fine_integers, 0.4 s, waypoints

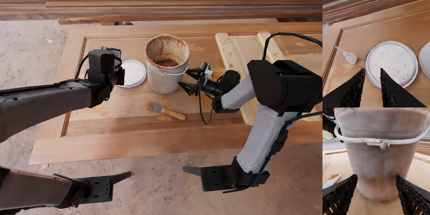R 416 -146 81, 50 86 -5, 86 -50 -2, 76. L 455 159 106, 82 4 -57, -9 -97 -21, 30. Camera 67 1 558, 40 -6 -92, -8 -100 3
41612,-14573,8102,-16375,-9200,-15382,7639,45456,15923,10625,-26525,2677,-13756,2991

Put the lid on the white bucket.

41759,-14726,8307,-16443,-9096,-15494,7508,48219,20524,6025,-28175,-2446,-11909,3040
